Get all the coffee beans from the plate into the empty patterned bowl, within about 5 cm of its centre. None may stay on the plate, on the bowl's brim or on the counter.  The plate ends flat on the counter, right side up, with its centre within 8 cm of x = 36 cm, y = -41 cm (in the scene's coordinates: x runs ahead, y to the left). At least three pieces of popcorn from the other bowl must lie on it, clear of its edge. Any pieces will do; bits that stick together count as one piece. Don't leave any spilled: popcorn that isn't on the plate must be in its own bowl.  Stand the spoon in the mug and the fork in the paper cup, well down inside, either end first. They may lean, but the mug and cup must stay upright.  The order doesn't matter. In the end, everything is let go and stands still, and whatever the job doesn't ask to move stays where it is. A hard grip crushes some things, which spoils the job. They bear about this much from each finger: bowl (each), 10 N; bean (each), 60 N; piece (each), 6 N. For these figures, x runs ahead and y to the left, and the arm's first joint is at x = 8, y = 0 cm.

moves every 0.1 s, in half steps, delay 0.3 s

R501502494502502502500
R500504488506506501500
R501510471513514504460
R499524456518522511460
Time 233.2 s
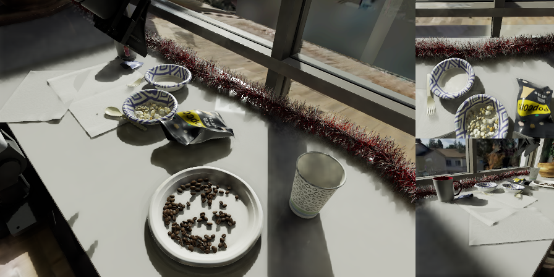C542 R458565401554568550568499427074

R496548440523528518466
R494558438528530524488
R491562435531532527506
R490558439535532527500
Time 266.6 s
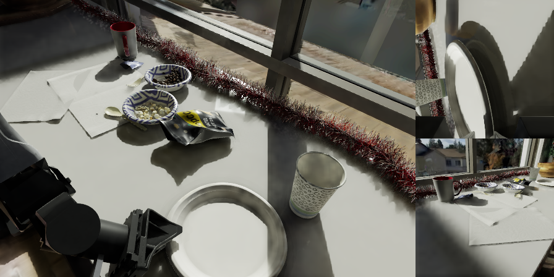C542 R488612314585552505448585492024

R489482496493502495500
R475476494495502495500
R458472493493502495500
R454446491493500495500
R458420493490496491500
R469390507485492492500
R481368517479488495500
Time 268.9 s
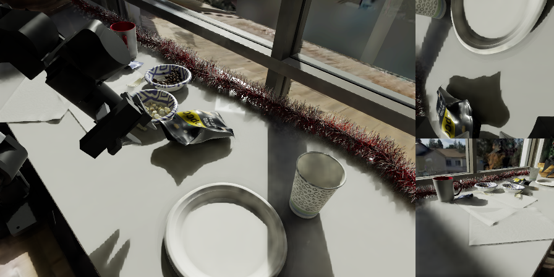C542 R470591356557582507429553454040

R514480546490504502500
R514482546490506502500
R509484555489502506500
R509486578487498508500
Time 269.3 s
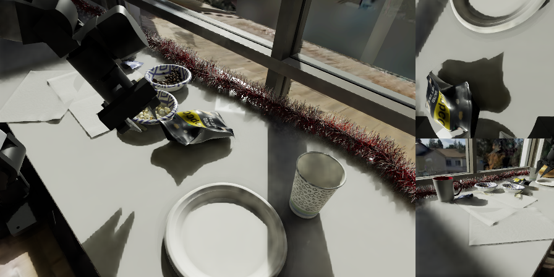C542 R468592367548588503426542447040

R513484555492502501500
R513484555492502501500
R508484563490500504500
R508486584489496508500
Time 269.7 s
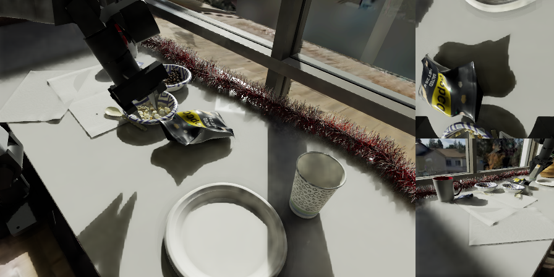C542 R466592379539592497426530440040

R510490561
R512490561494502503500
R507488568493500505500
R508490588491496508500
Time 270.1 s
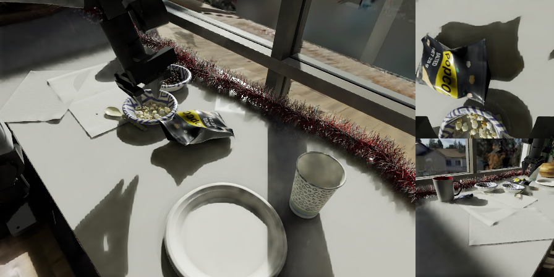C542 R465593389531595492426519435040

R504502588491496510500
R506508576493498507500
R508510563495500505500
R510506547
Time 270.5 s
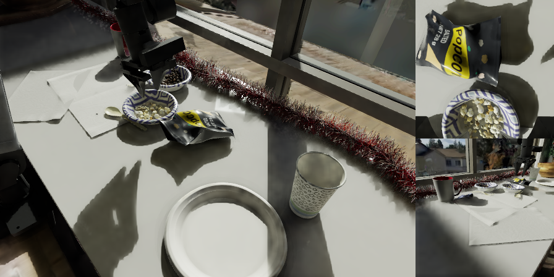C542 R464592399523596486427508432040

R510508537500502498500
R509510529502502498500
R508514527500500498500
R508514523
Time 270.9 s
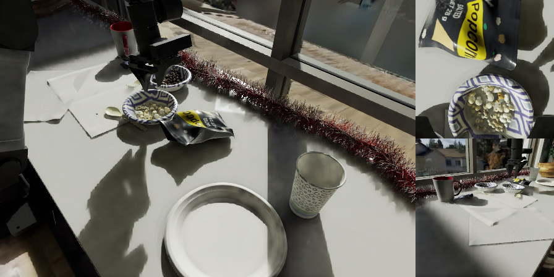C542 R464595408518597482429501430040

R508512523500500500500
R507506519
R507506519
R505508517
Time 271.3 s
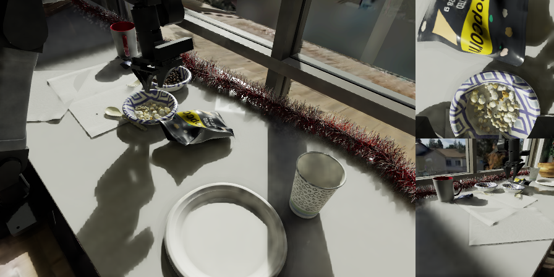C542 R464598410517597481429498429040

R505510515502502498500
R504510512
R504508512
R504504512
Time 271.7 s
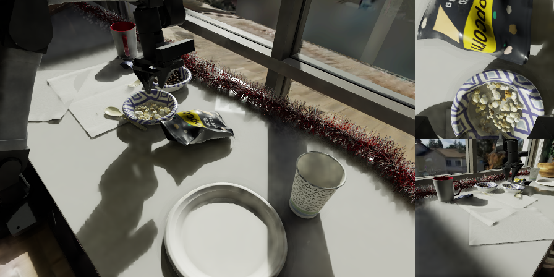C542 R464600411516597480429497429040

R504502512
R504502512
R504502512
R506502509
R505500507
R505498505
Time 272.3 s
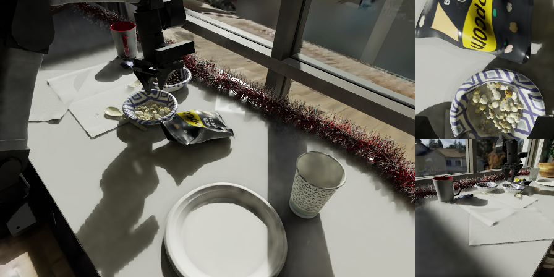C542 R464601411516597479429496430040

R505498503
R503498504
hold
hold
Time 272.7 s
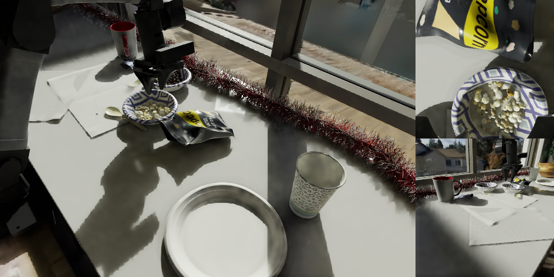C542 R464601412516597480429497430040

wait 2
R504504497500498500482
R506510497500498500482
R507526491498494500495
R507540483496492503507
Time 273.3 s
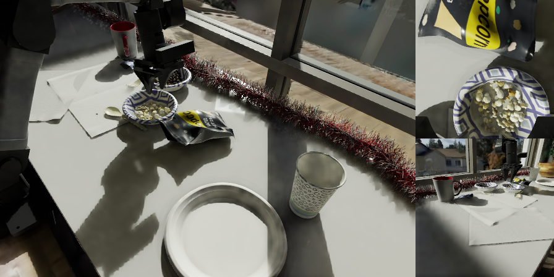C542 R464601413517597481429498430033

R498540476493492505500
R493540471491492508500
R497540470493492507500
R497538470491494508500
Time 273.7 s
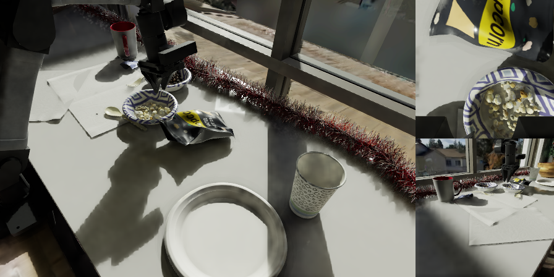C542 R467603415520597484430503429023

R495534468491496508500
R493532473493496507500
R493534473493498507500
R493532471493498507500
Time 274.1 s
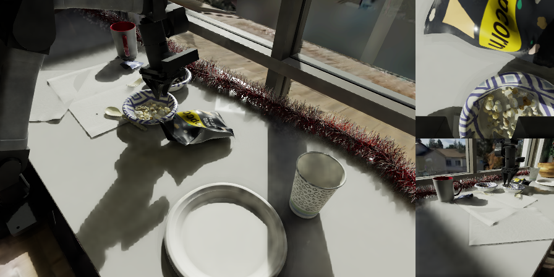C542 R467607414520597484432502427023

R492532473493498507500
R490530473493498507500
R490526475493498507500
R492524475493498507500
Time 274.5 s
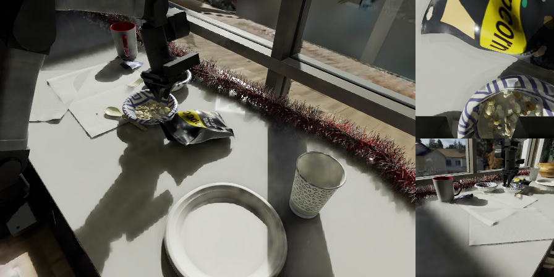C542 R468610414520597484432503427023

R492522475493498507500
R492522475493498507500
R490520475493498507500
R490520475493498507500
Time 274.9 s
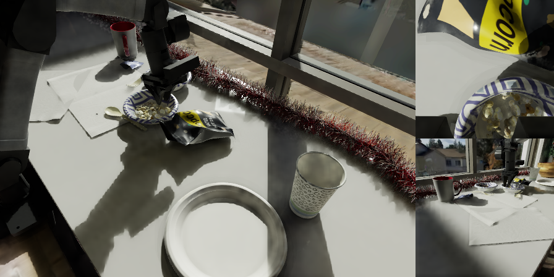C542 R468611414521597484432503426023

R490520475493500507500
R490520475493500507500
R493514481495500505500
R496506488
R497502494
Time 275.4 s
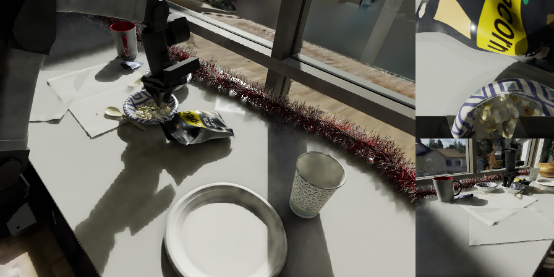C542 R467613412519597483432500426023

hold
hold
hold
hold
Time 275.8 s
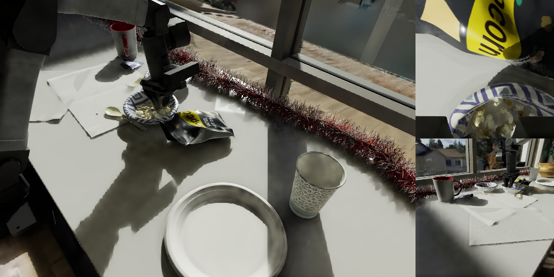C542 R467614411518597482433498426023

hold
R500498500500500500495
R500498500500500500495
R500498500500500500495
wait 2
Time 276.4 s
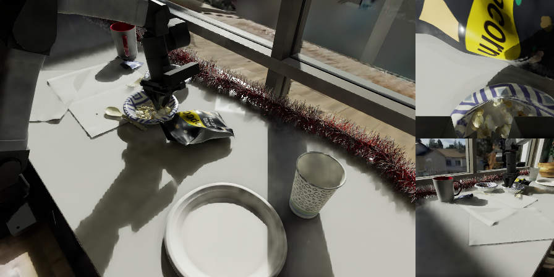C542 R467614411518597481433498426017

hold
hold
hold
R505482505504500497500
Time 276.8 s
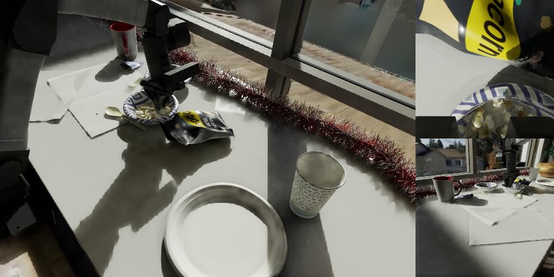C542 R467614411517597481433498426015

R512464510507500493500
R510444514507500493500
R509424519509500490500
R504424524507500493500
R494434523505500495500
R491446522503500495500
R490458524
R496470523505500495500
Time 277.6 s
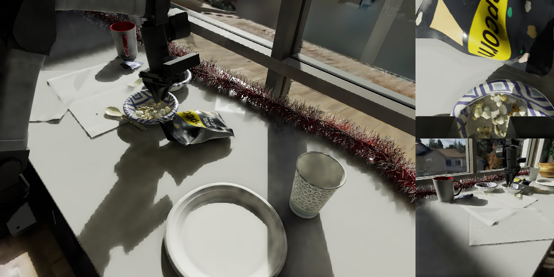C542 R466607410516597480433496426015

R501480520505502495500
R503482518505502495500
R503486518505502495500
R503486518505502495500
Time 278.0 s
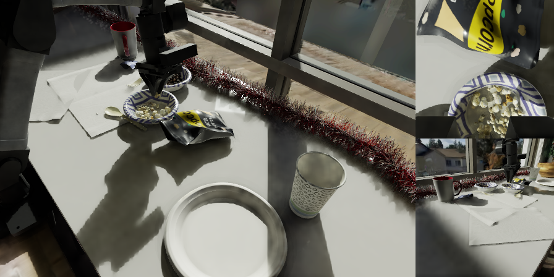C542 R465602411516597480433496426015

R503486518505502495500
R502490514
R499496508
hold
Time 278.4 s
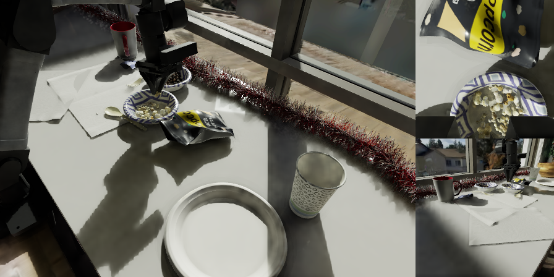C542 R465601412517597481433497426015

hold
hold
hold
R505492493500496500500
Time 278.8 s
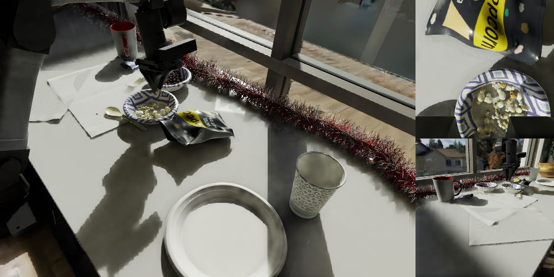C542 R465600413518597482432499427015

R508486485500492500500
R520470460500482500500
R531454440500474500500
R542446420500470500500
R543440418504468497500
R536442421505466495500
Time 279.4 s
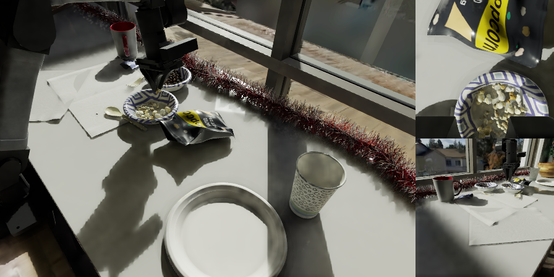C542 R466600411518597481435497424015

R532454422506464497500
R531466420504464499500
R531478418504466501500
R527490417502466502500
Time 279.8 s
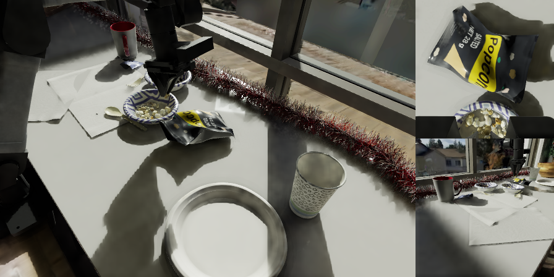C542 R474594398519597483444496417015

R524492415503464504500
R521492416501464504500
R523492415503464504500
R525492417502464502500
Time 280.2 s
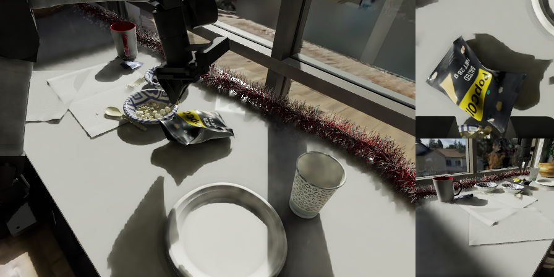C542 R482591386523596486454498411015

R525492417502464502500
R527492419502464502500
R532492422504464499500
R540492424504464497500
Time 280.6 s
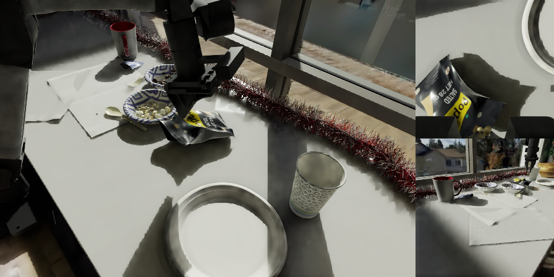C542 R488591370522597489467497406015

R544500424504462499500
R544512424502462502500
R540520424503462504500
R539526427503462504500
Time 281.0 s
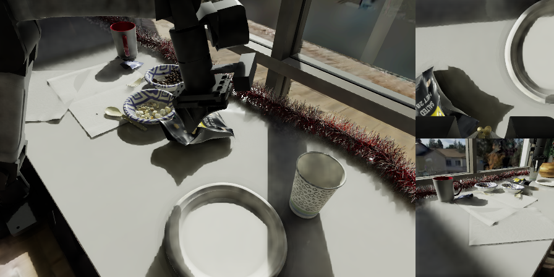C542 R493589358524597492478498403015

R541526426502460502500
R541528428502460502500
R541534428502460500500
R539538427504460499500
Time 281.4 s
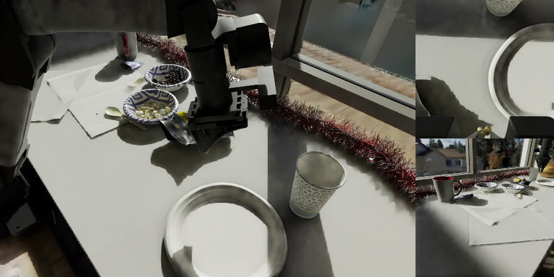C542 R499591346524597496491498400015

R539540429504460499500
R543542428504462499500
R543544428502462500500
R534544438502466500500
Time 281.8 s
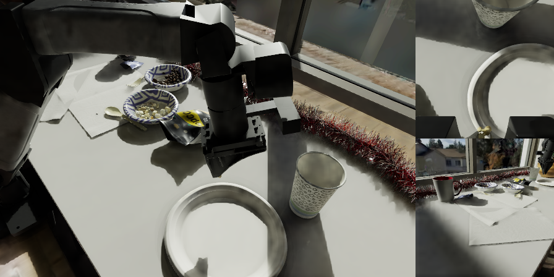C542 R505595334524597500507498400015

R526546447502472502500
R521544456504476501500
R518540465504482501500
R512538472504484501500
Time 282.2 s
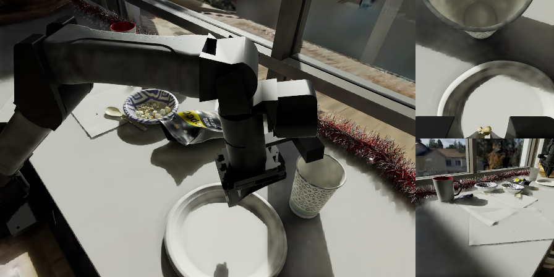C542 R512602322524597503522498402015

R508534476504488501500
R507532483504492501500
R508532485504494499500
R508530487
